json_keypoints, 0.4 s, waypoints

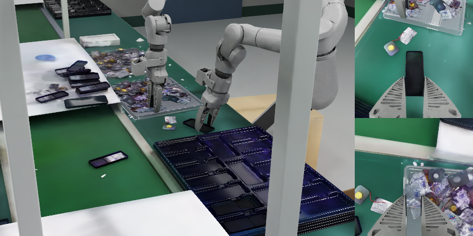R 514 -142 31, 4 -5 -100, 12 -99 6, 39. L 395 78 26, 11 -34 -93, -94 -34 1, 49. Camera 1126 1698 837, -33 -85 -40, -93 36 0
{"right": {"points": [509.5, -136.0, 150.4, 511.0, -113.1, 28.9, 517.8, -171.8, 32.4]}, "left": {"points": [381.8, 119.4, 137.9, 362.8, 66.3, 26.5, 428.1, 90.0, 25.6]}}

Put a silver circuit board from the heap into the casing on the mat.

{"right": {"points": [509.5, -135.9, 150.5, 511.6, -117.2, 29.3, 517.4, -167.4, 32.2]}, "left": {"points": [385.8, 119.5, 133.7, 372.6, 67.6, 22.2, 428.3, 88.1, 21.9]}}
